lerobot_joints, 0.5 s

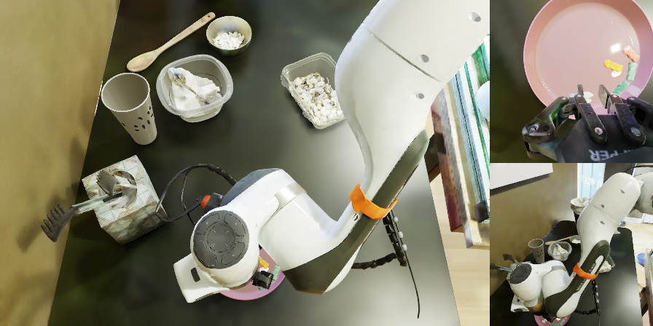R joints 26 58 11 -83 -17 136 -29, 564 389 22, -4 -8 -100, -96 29 1, 32. Camera 537 537 817, 4 -45 -89, -100 -8 0
{"j1.pos": 26.0, "j2.pos": 58.3, "j3.pos": 11.0, "j4.pos": -82.8, "j5.pos": -17.2, "j6.pos": 135.6, "j7.pos": -28.9, "grip.pos": 36}

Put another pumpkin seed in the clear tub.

{"j1.pos": 25.8, "j2.pos": 59.5, "j3.pos": 11.2, "j4.pos": -82.4, "j5.pos": -16.9, "j6.pos": 137.9, "j7.pos": -28.3, "grip.pos": 36}
